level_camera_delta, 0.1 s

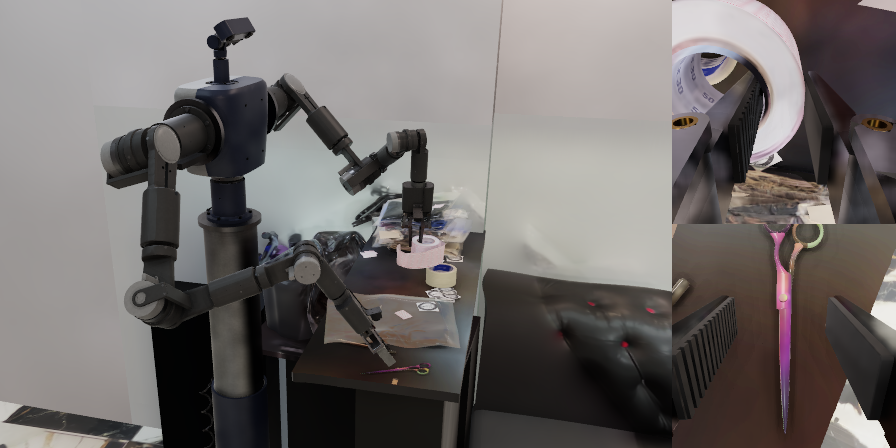R 120 845 1414, 56 82 10, 18 0 -98, 48. L 240 758 1925, 1 99 17, -100 1 4, 22. Camera 892, 0 34 94, 100 0 0

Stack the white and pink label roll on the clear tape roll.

R500500500500500500502 L543480493499505499494
